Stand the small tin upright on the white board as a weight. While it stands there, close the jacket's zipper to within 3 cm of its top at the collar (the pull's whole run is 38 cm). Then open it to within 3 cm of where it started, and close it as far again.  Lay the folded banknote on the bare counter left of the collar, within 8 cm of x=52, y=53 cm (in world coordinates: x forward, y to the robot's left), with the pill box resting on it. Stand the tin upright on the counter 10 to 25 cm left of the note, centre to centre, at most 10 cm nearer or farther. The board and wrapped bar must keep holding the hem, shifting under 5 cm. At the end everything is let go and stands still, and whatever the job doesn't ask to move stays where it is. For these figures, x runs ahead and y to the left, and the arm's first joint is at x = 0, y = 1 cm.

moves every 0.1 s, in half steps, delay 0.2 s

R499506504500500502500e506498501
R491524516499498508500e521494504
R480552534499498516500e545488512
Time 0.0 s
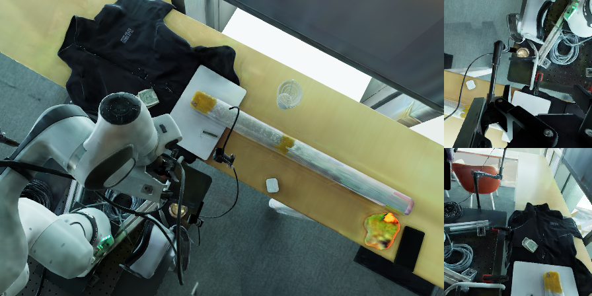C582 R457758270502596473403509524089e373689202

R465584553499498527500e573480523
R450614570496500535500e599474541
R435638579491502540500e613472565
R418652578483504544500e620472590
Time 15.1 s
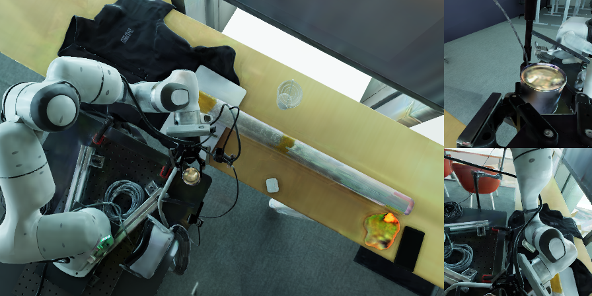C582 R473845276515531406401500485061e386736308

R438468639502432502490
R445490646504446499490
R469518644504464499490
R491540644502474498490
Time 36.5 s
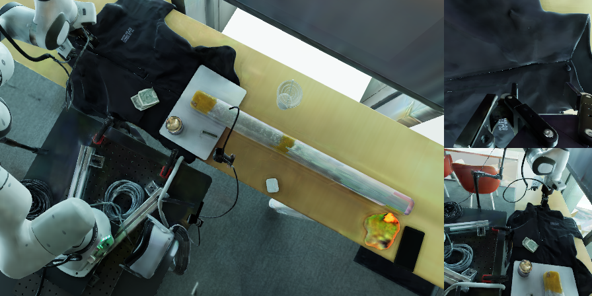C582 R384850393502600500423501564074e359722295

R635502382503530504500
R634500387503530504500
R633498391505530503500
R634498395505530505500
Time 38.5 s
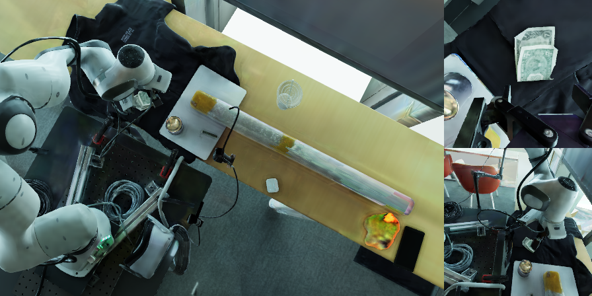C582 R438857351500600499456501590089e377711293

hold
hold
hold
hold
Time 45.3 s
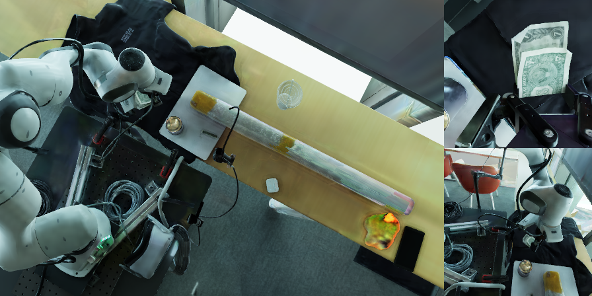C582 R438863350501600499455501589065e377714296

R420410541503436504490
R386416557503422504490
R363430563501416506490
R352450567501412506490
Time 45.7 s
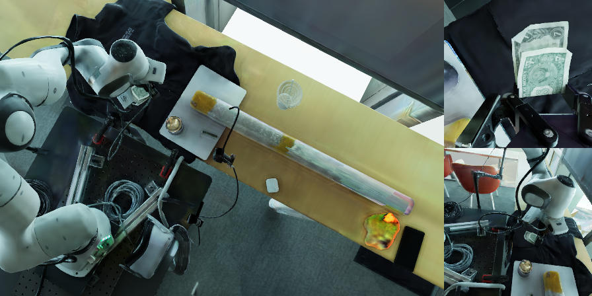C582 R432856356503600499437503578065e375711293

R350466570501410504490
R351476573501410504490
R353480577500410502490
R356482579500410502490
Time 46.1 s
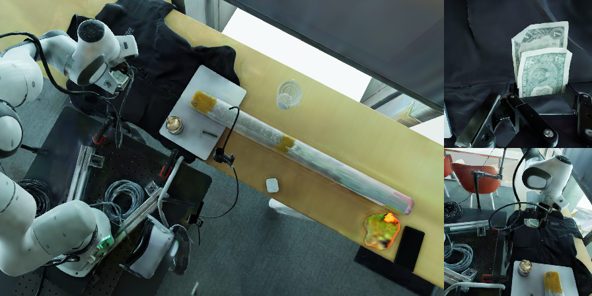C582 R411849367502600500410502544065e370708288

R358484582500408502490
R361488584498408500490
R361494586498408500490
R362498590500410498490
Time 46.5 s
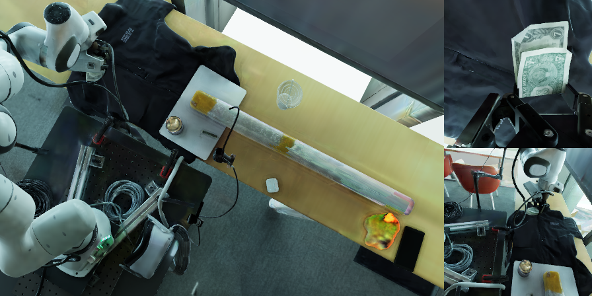C582 R388846379500600501400500501065e366709288

R360502592500408498490
R358508592500408498490
R356510595500408500490
R357512597500408500490
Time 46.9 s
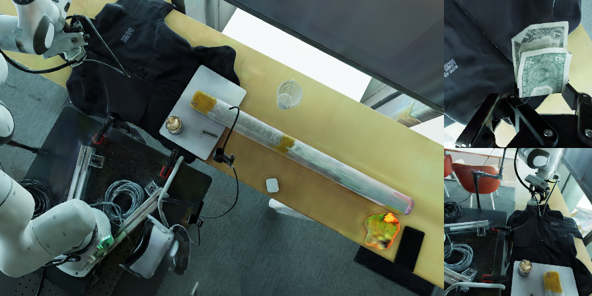C582 R366844391500600501409500458065e362714291

R357514599500408500490
R365522597500408500490
R371532594500408500490
R398570579500434502490
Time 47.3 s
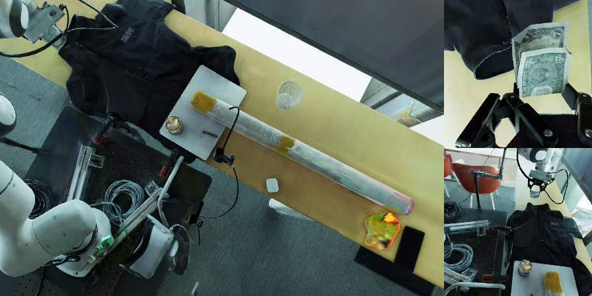C582 R344844403501600500437501422065e358725297

R422606565500458502490
R452622547500476502490
R468624534500484502490
R476596527502488502490
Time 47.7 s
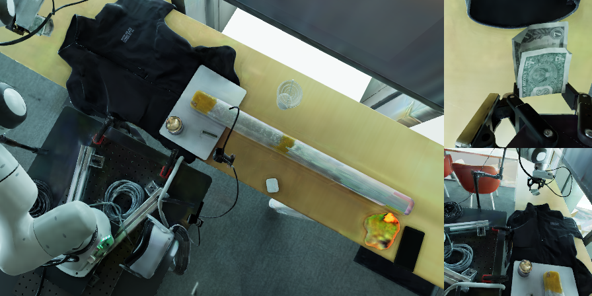C582 R330853411501600500462500407065e356741303

R478564522503490504490
R477538520503492504490
R477522518503494506490
R478510514503494506490
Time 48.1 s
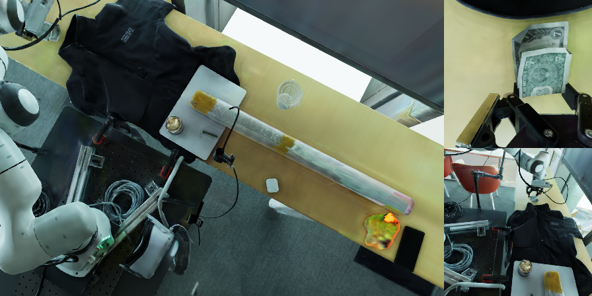C582 R330869413502600499465500406065e356757307

R481504507501494504490
R481500505501494504490
R480498504501494504490
R480498502501494504524
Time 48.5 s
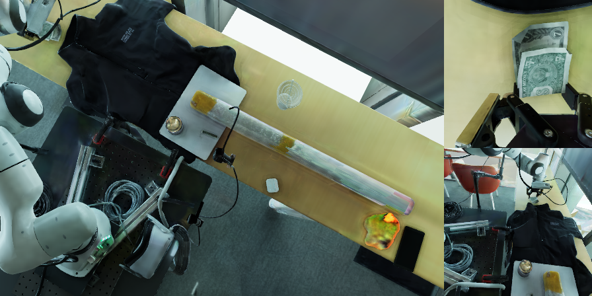C582 R329871415502600500466501406065e357761307

R482498501501494504524
R486498500501496504523
R490500502500496502514
R496500501500498502506
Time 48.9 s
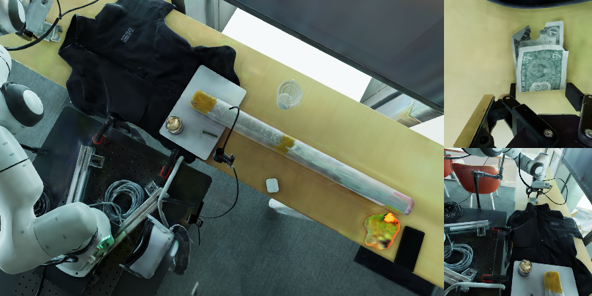C582 R328871415501600500467501406078e357761307

hold
hold
hold
hold
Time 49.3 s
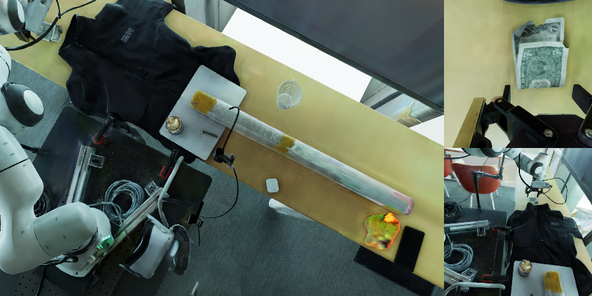C582 R327871415500600501468501405089e357761307

hold
hold
hold
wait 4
R502474500498504498500
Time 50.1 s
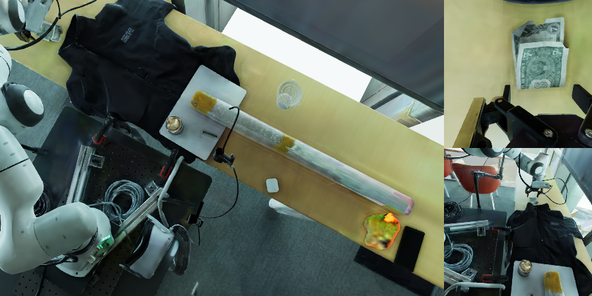C582 R327871415500600500468500405089e357761307

R504450497495510495500
R513404492490518490500
R523366484485528486500
R558368461483534483500
R588386437480538479500
R625428406480540477500
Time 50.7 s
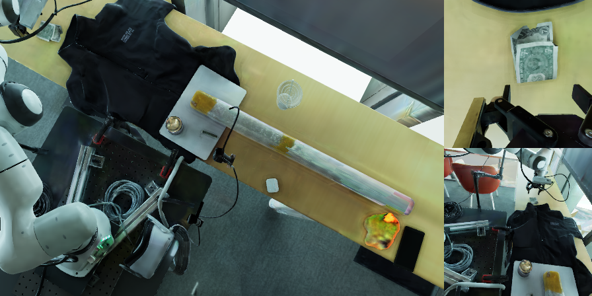C582 R328861415502600496461497408089e357757307

R651462380477542476500
R666480359477542476500
R668484348477542476500
R666480346478540478483
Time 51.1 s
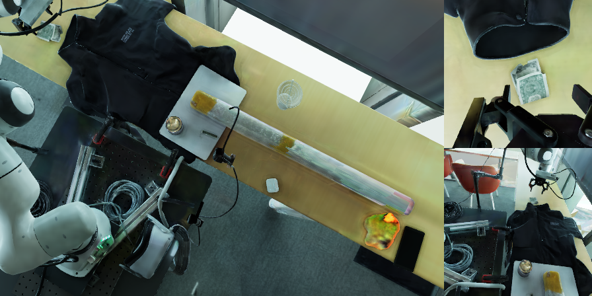C582 R344851408509599487445493416089e358744305

R662476349480540479483
R660472351482540479486
R659470354484540477500
R655470354484538477500
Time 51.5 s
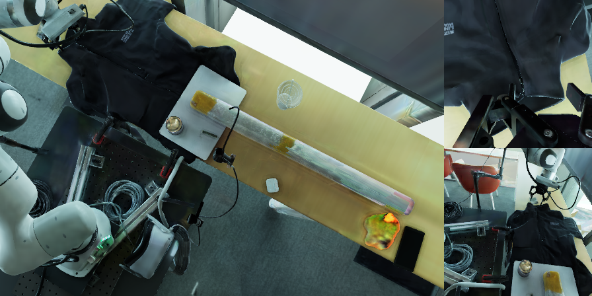C582 R372851388514595471428489431071e361731301

R653470357484538477500
R649472358484538477500
R650472359482538477500
R648470362482538479500
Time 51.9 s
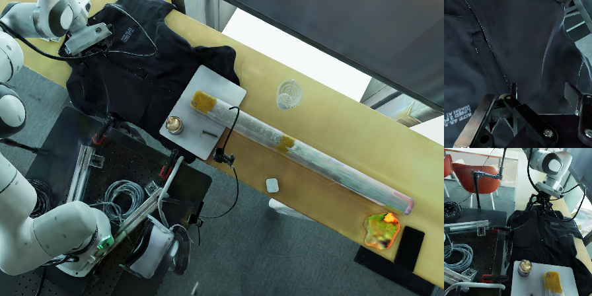C582 R394849372516591461417491444072e364724299

R648470364482538479500
R649470366482540479500
R649470366480540479500
R647470368480540479500
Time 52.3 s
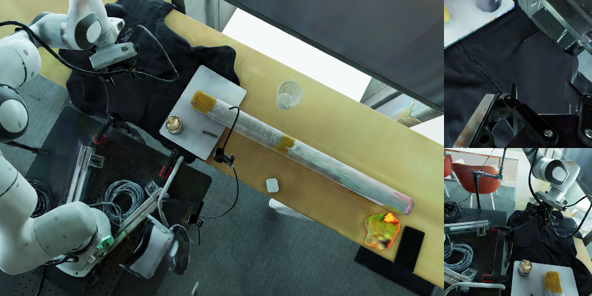C582 R417848355517585450408495460072e369720298

R646470372480540479500
R647474376480538477500
R649478378480536477500
R653484379484526480500
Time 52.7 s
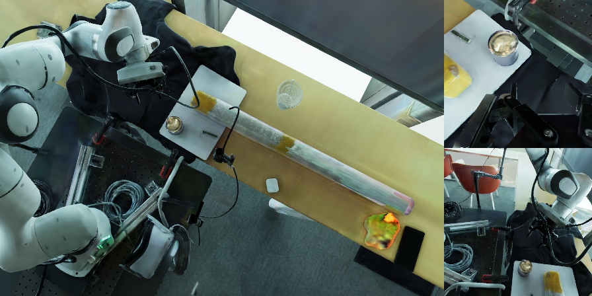C582 R443845335511579439402500481072e377720300

R655488381487516486500
R656496385492506489500
R659504390497500492500
R662514396497498494500
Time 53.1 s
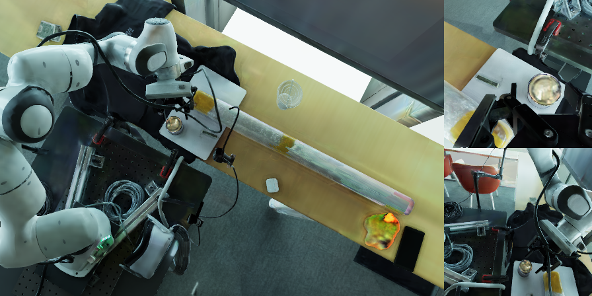C582 R463844320508574434400504492072e385722302

R665524399497498494500
R668530403497498494500
R671532409495496495500
R673532412495496495500
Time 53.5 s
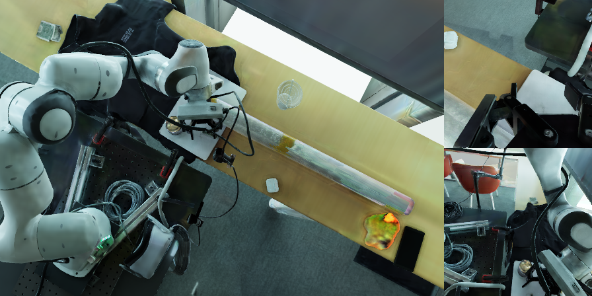C582 R486847304508575434400505494072e396725303

R674534418495496495500
R675538420495496495500
R675540422495496497500
R664538428495496497500
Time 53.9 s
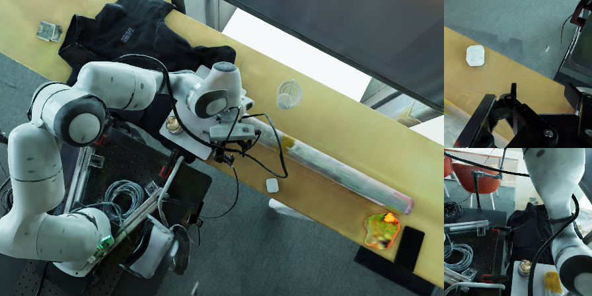C582 R514853288508575434400505494072e414735303

R653536434495496497500
R622528454495496497500
R594520471495496497500
R559510491495496497500
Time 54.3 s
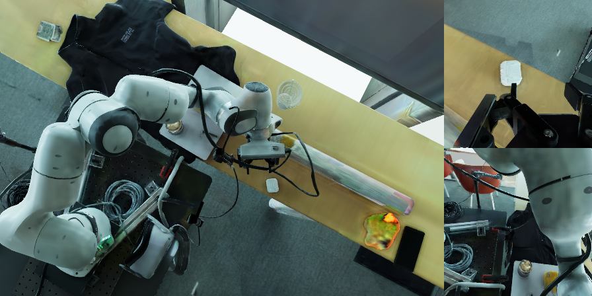C582 R533858276508574434400505494072e428744301

R535502502
R518496507
R509492506
R507490503
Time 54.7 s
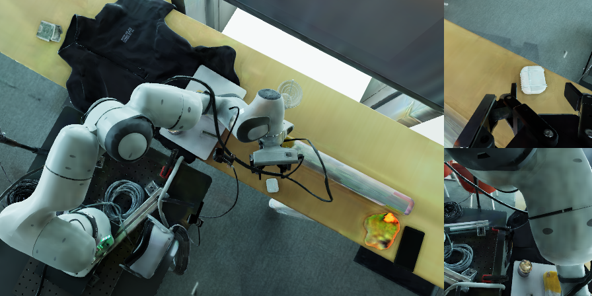C582 R542861273510574434400506492072e434749298

R506490499
R506490497
R503492495
R503496495
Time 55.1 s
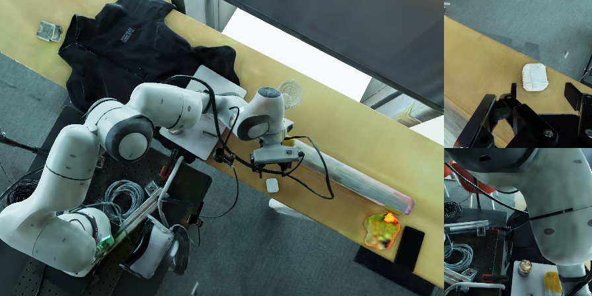C582 R542861274510574433401506491072e434750298

hold
hold
hold
hold
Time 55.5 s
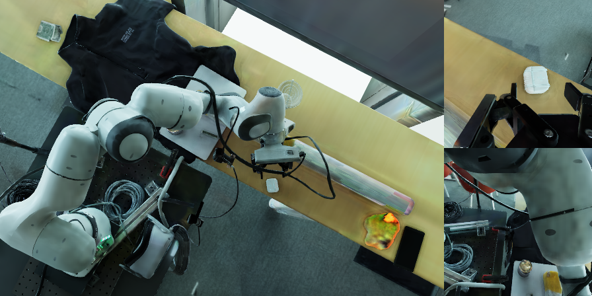C582 R543860274510573432401506491072e435750298

hold
hold
hold
hold
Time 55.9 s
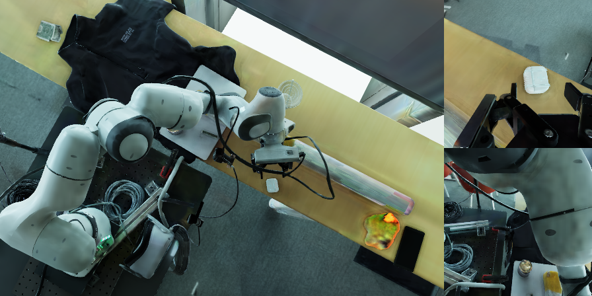C582 R543860274510573432401506492072e435750298

R500516490
R501530484
R503530481
R506532479
R511530480
R513528483
R514526485
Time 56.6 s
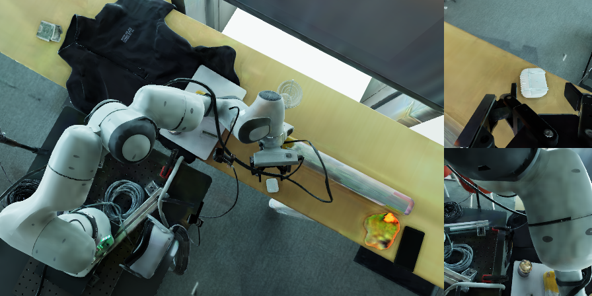C582 R542864271508572431400505493072e436752297

R512522488503498495500
R512520490503498495500
R511520492504498497500
R510520490
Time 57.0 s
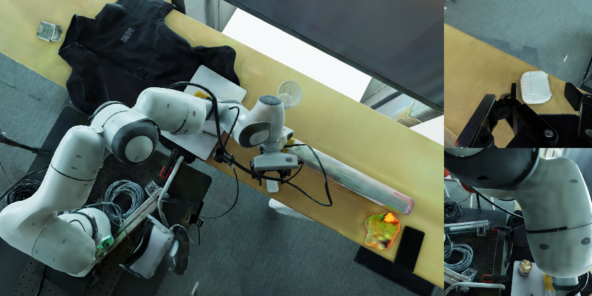C582 R542866268509572431400505493072e437754297

R511518492506498497500
R511514496506498497500
R510510500504498497500
R509506503
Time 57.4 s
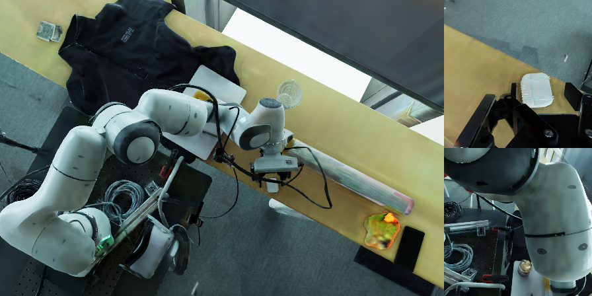C582 R542868266508572431400505493072e438755296

R509506504
R507506503
R507506503
R504506501504498497466
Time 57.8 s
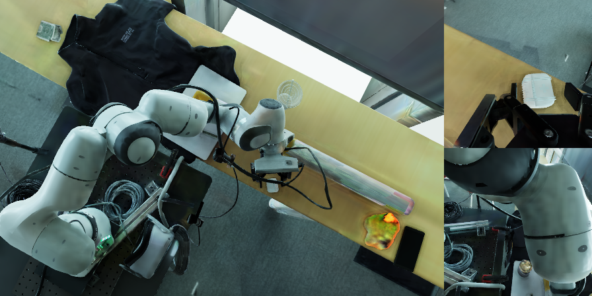C582 R543869266509572431400506493072e438755296

R502504500502498500466
R498502498502500500469
R496500499502500500479
R498498498502500500488
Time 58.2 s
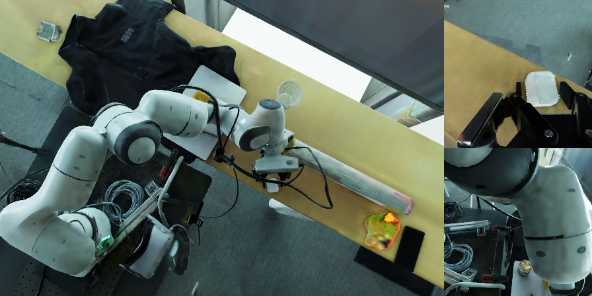C582 R544869267511573432401507492054e438755296

R497498496
R495498497
R495498497
R496498499
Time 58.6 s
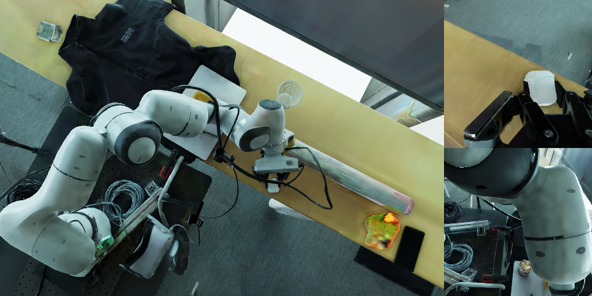C582 R544870267511573433401507492040e438755296

R494498499
R494498499
R494498501
R494498501
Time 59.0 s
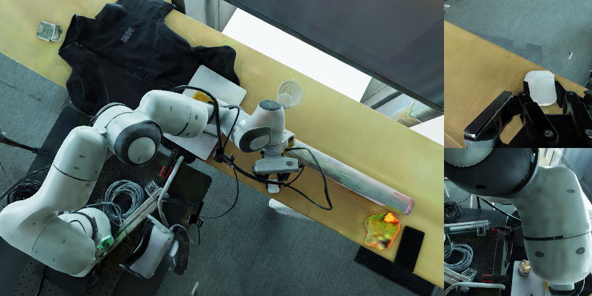C582 R544870266511573433401508492040e438755296

R494498501
R496498501
R496498503
R498498502
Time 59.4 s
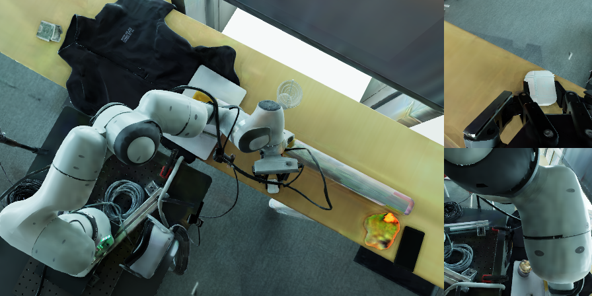C582 R544870266511573433401508492040e438755296

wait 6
R498486513500500502494
R496474523500500502494
R495456538498500502494
R490444546
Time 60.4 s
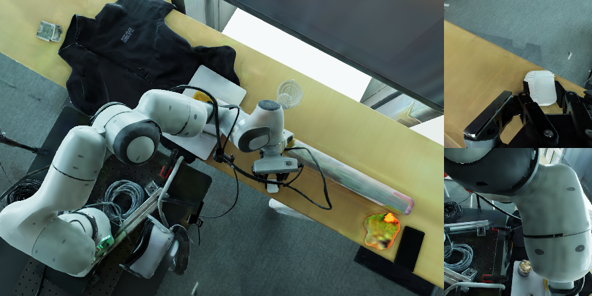C582 R544869267511574433401507492040e437754297

R491444542
R496448533
R503464516
R506478501494502499490
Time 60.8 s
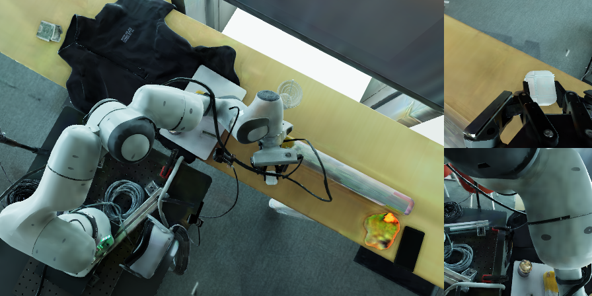C582 R541863275510575435401506492040e435750298

R509488492494502499490
R510490490494500499490
R510492490494500499490
R510492490494500499490
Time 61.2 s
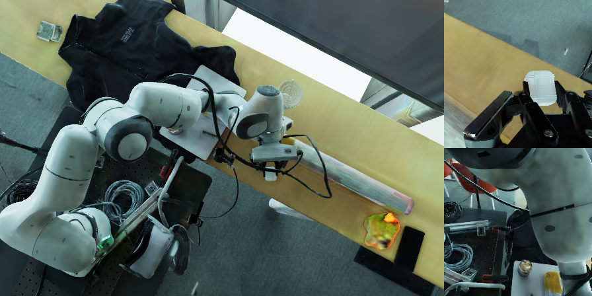C582 R541861277510575435401506492040e434749298

R509492492494500499490
R509494494
R510498498
R508502501
R506504499
